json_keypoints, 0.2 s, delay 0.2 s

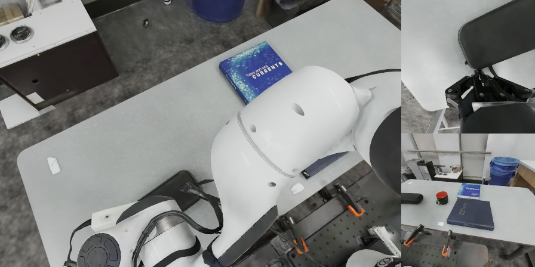R 364 458 25, 0 -1 -100, -29 -96 1, 6. Camera 314 316 768, 33 -20 -92, -52 -85 0
{"arm": {"points": [364.6, 459.2, 145.1, 368.1, 471.1, 25.0, 360.5, 445.9, 25.2]}}

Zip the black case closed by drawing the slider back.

{"arm": {"points": [366.2, 464.0, 146.7, 369.1, 473.6, 26.7, 363.2, 454.0, 26.7]}}
